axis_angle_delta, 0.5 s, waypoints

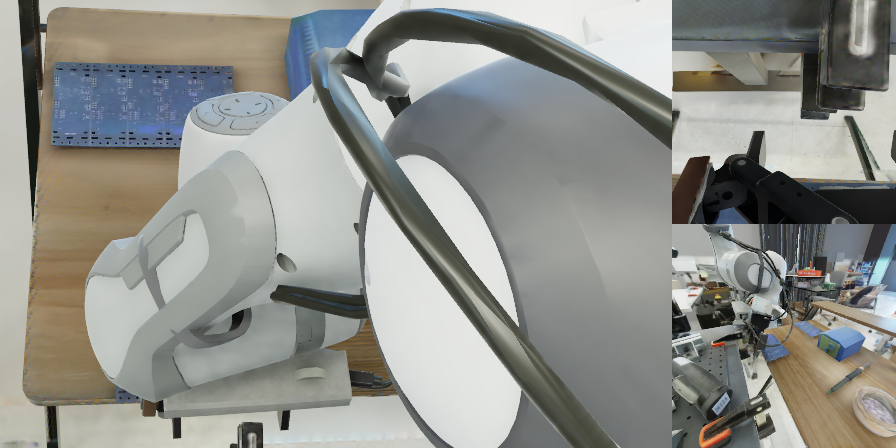R 378 156 18, -37 -4 -93, -7 100 -1, 90. Camera 151 217 859, 45 -17 -87, -6 -98 17

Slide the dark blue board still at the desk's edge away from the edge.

position: 1.0 0.5 -1.5; rotation: 0.46 -0.65 -0.61 1.3; gripper: 9.0
